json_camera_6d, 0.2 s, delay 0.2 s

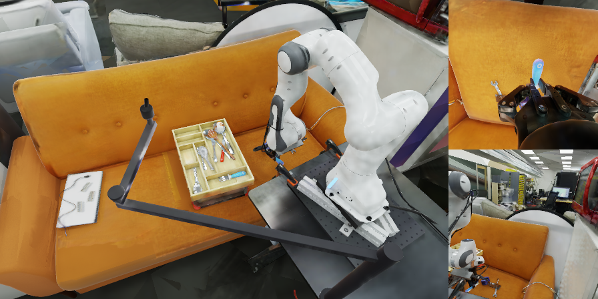R 272 42 1483, 9 65 76, -89 39 -23, 18. Camera 1265, 0 -63 -78
{"arm": {"position": [0.272, 0.042, 1.483], "rotation": [0.440, 0.655, -0.614, -0.893, 0.389, -0.225], "gripper": 0.018}}

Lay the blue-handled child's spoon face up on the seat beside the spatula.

{"arm": {"position": [0.278, 0.060, 1.523], "rotation": [0.345, 0.707, -0.618, -0.935, 0.317, -0.161], "gripper": 0.000}}
